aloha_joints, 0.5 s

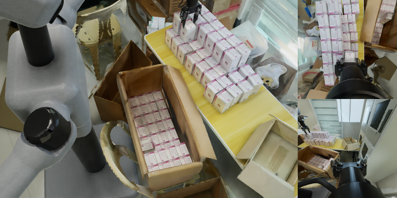R joints -131 51 109 122 49 -33 -53, 301 -445 280, 75 32 -58, 40 -92 2, 88. L joints 123 57 -58 -58 -54 16 68, 593 390 186, 0 0 -100, -96 -26 0, 57. Camera 190 -550 1131, 11 51 -86, 98 -21 0
[2.144, 0.987, -1.005, -1.014, -0.942, 0.273, 1.178, 0.65, -2.295, 0.899, 1.911, 2.130, 0.857, -0.569, -0.925, 1.00]

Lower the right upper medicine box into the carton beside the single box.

[2.151, 0.978, -1.008, -1.027, -0.942, 0.271, 1.157, 0.46, -2.295, 0.899, 1.911, 2.130, 0.857, -0.569, -0.925, 1.00]
